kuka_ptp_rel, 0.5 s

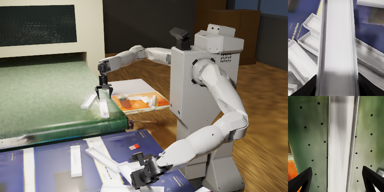R joints -84 -68 87 108 -11 -42 79, 535 -287 208, 1 16 -99, 100 -8 0, 72. L joints 37 72 -38 -62 29 -8 88, 563 596 135, 13 -65 -74, -98 -20 1, 55. Torso joints -450. Base. Camera 887 1660 936, -29 -89 -34, -95 31 0

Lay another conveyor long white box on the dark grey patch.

R: PTP_REL {A1 1.41, A2 -0.87, A3 -0.09, A4 -0.60, A5 -0.94, A6 -0.02, A7 -2.28}
R: GRIP(72.4)
L: GRIP(50.0)
